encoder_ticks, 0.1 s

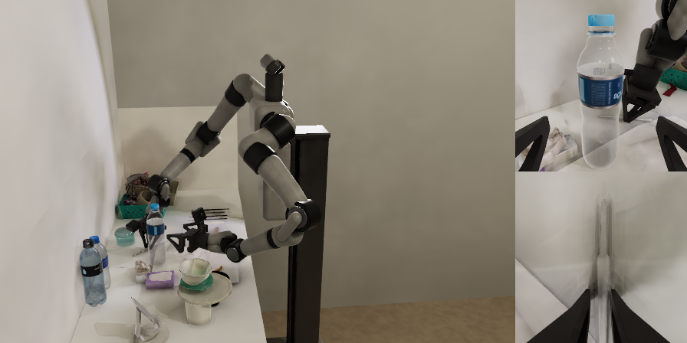R joints -35 23 -63 -70 38 47 -6, 492 -92 13, 18 18 -97, 72 -69 1, 18. L joints 31 55 -26 -119 11 -33 2, 369 75 150, 81 -59 3, -59 -81 -1, 89. Torso joints 707. Base. Camera 281 1641 935, -11 -93 -34, -99 12 0
1647,2308,1333,1247,2484,2580,1985,18,2402,2672,1751,689,2173,1675,2072,89,707,0,0,2048

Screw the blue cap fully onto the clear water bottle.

1645,2318,1333,1228,2490,2594,1987,19,2402,2672,1751,689,2173,1675,2072,90,707,0,0,2048
